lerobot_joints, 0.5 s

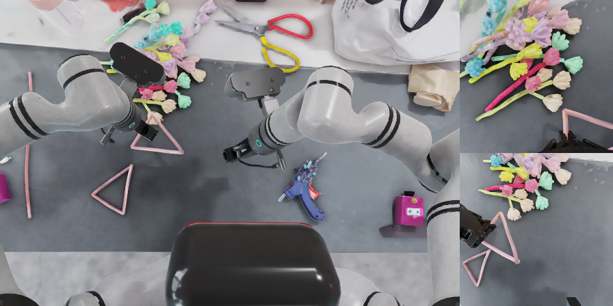R joints 53 101 -118 -99 -109 -89 232, 234 -4 102, -12 36 -93, 29 -88 -37, 0. L joints -49 -82 127 98 113 91 -211, 299 194 70, 2 2 -100, -52 -86 -3, 6. Camera 143 3 854, 13 0 -99, 0 -100 0
{"right_j1.pos": 52.6, "right_j2.pos": 100.6, "right_j3.pos": -118.1, "right_j4.pos": -98.6, "right_j5.pos": -108.5, "right_j6.pos": -89.4, "right_j7.pos": 231.6, "right_grip.pos": 0, "left_j1.pos": -48.7, "left_j2.pos": -82.0, "left_j3.pos": 126.8, "left_j4.pos": 97.9, "left_j5.pos": 113.1, "left_j6.pos": 90.7, "left_j7.pos": -210.7, "left_grip.pos": 10}

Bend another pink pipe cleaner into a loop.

{"right_j1.pos": 52.5, "right_j2.pos": 100.6, "right_j3.pos": -118.1, "right_j4.pos": -98.7, "right_j5.pos": -108.5, "right_j6.pos": -89.4, "right_j7.pos": 231.7, "right_grip.pos": 0, "left_j1.pos": -43.4, "left_j2.pos": -75.8, "left_j3.pos": 128.7, "left_j4.pos": 91.4, "left_j5.pos": 111.5, "left_j6.pos": 82.5, "left_j7.pos": -179.1, "left_grip.pos": 0}
